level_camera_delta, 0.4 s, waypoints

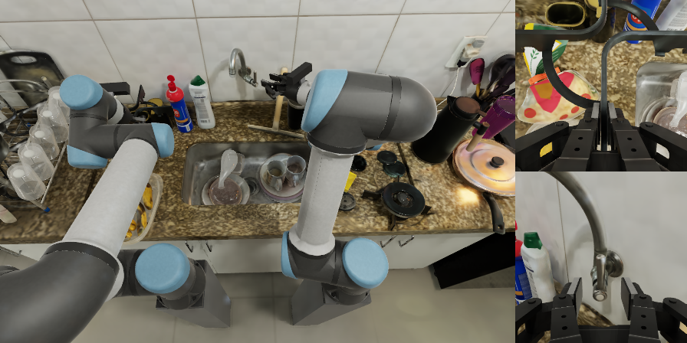R 39 700 800, -69 27 67, 70 0 71, 36. L -389 696 584, -4 91 42, 100 0 9, 5. Camera 998, 0 85 52, 100 0 0

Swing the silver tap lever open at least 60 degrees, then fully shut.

R506495493499500501499 L341433506500458500495
